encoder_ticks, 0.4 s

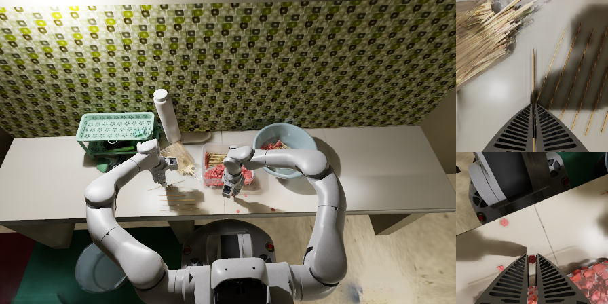R joints 28 -20 -123 -91 8 1 60, 466 -17 41, -1 0 -100, 38 93 0, 12. L joints -17 51 110 -84 -23 43 -59, 537 326 20, -1 0 -100, -97 -26 1, 2. Camera -84 34 1293, 54 -3 -84, -4 -100 1
2369,1826,650,1015,2142,2059,2734,12,1858,2632,3296,1096,1789,2535,1374,2

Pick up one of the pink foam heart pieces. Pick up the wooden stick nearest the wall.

2386,1824,652,1007,2151,2062,2740,0,1844,2656,3307,1056,1736,2597,1420,1
